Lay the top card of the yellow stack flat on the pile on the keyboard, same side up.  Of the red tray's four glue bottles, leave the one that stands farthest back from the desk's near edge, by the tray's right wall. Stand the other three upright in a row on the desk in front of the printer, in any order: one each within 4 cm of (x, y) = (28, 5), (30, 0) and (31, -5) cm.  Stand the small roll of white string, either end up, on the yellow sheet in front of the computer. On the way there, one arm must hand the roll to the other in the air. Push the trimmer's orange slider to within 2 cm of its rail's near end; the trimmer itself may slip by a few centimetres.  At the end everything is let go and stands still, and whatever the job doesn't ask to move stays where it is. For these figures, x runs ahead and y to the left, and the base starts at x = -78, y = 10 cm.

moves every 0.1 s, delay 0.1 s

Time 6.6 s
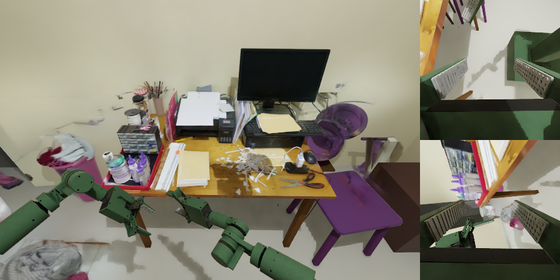C538 R461681376429543555534590473086e572628272 L445692356553585504506500400087e369623284 E500539

B519496499
B519497499
B519497499
B519497498
B518496498
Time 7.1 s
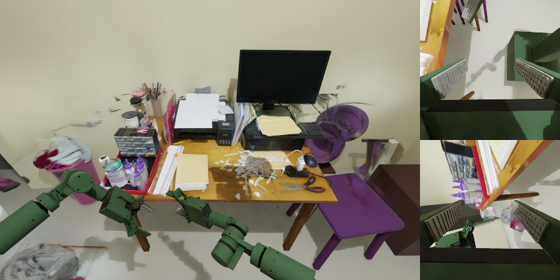C539 R458680375430543556534590473086e569627270 L443692356553585503505500400087e366622284 E500539

B519496498
B519496499
B519497499
B519497499
B519497499
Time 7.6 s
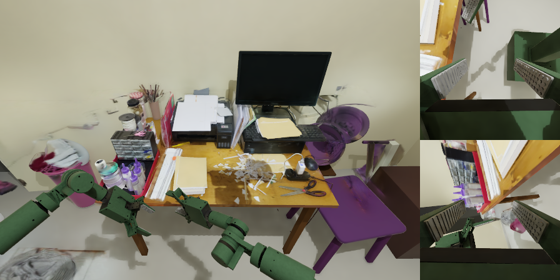C539 R459686378429543555534590473086e571633274 L444697358553585504507500400087e368627286 E500539

B519497498
B519496498
B519496498
B519496499
B519497499
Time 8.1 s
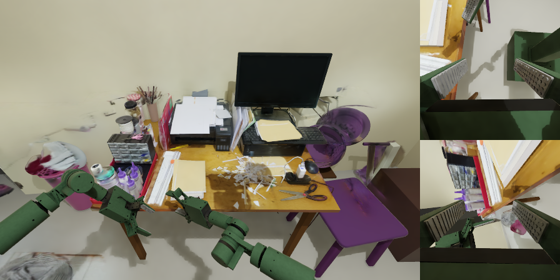C539 R459681373428543555534590474086e572628271 L444693353553585504507500400087e369623281 E500539

B519497499
B519497499
B519496499
B519496498
B519496498
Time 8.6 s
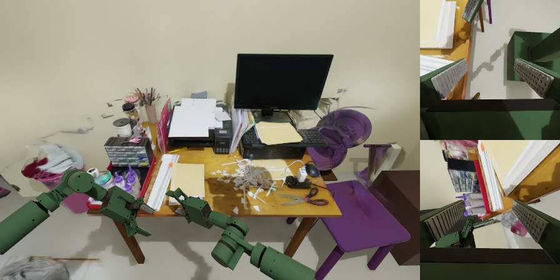C538 R458679376429543556534590473086e569626271 L442691356553585504506500400087e366621284 E500539

B519497498
B519497499
B519497499
B519496499
B518496498
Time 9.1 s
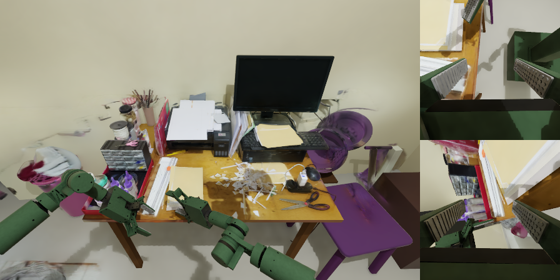C539 R459681374429543555534590473086e571628270 L443693354553585504507500400087e367623281 E500539

B519496498
B519497498
B519497499
B519497499
B519497499
